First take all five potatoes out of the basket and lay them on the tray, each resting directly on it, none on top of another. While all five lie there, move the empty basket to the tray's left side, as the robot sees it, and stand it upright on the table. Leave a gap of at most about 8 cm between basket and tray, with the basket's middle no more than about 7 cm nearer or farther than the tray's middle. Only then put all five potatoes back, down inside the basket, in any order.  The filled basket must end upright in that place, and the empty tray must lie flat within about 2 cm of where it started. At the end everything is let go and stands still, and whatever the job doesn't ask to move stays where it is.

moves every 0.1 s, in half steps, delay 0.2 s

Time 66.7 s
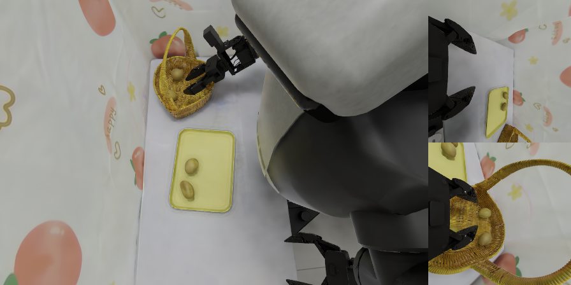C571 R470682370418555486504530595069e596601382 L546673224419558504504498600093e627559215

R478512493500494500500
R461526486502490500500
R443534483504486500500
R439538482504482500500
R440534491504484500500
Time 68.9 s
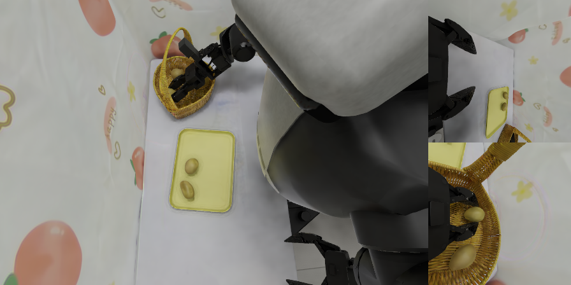C571 R454690365421555473486526595046e581610389 L546673224419558504504498600093e627559215

R562426466501486510490
R572418460501482512490
R585434447501478512490
R590450439503476514490
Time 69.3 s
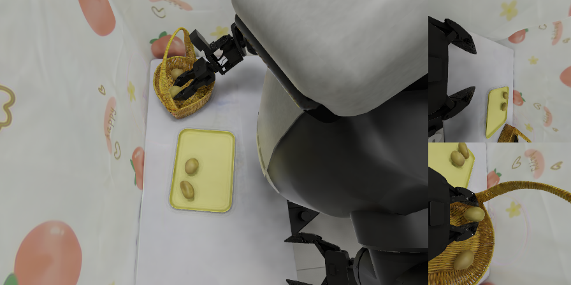C571 R467673356420547463471524593046e592598390 L546673224419558504504498600093e627559215

R579496416507474514490
R564532400509474513490
R538558392508476506490
R516564393510478503490
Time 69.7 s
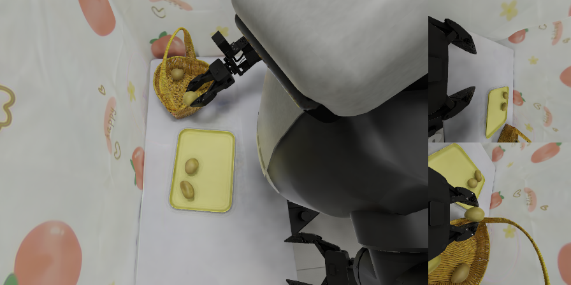C571 R481673339424542451452514587046e596594388 L546673224419558504504498600093e627559215

R494562397512478499490
R486558401514478495490
R477548419512482495490e459562486
R476540429508486494490e461556480
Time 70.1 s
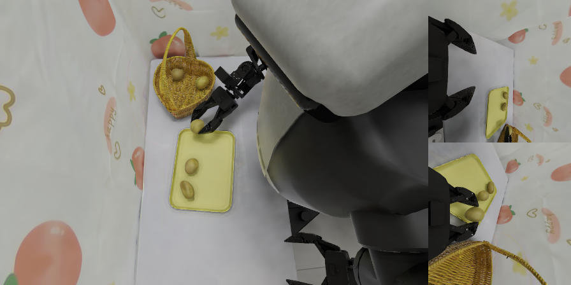C571 R481686320433550445440508580046e591604385 L546673224419558504504498600093e627559215

R479534453504492496490
R484532471502496498490
R493522488
R496508492
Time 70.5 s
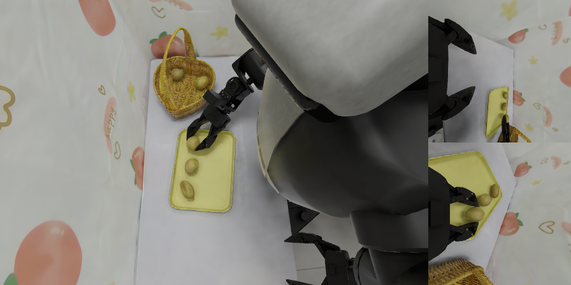C571 R478693313438554443436507577046e585612384 L546673224419558504504498600093e627559215

R498500496
hold
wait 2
R498500498500500500514
R498500498500500500513
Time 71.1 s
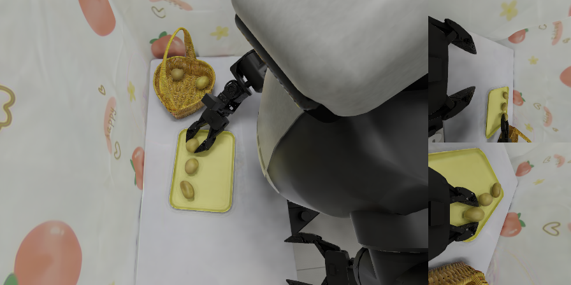C571 R478694312438554443436507576046e584613383 L546673224419558504504498600093e627559215

R500500500500500500511
R502500500500500500505
hold
hold
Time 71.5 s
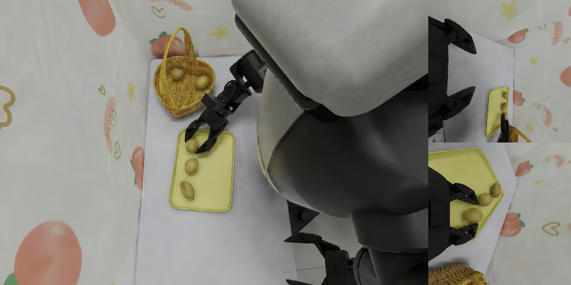C571 R478694312438554443436506576058e584613383 L546673224419558504504498600093e627559215

hold
hold
R507476518502514502500
R512452537502528504500
R515446547500538504500
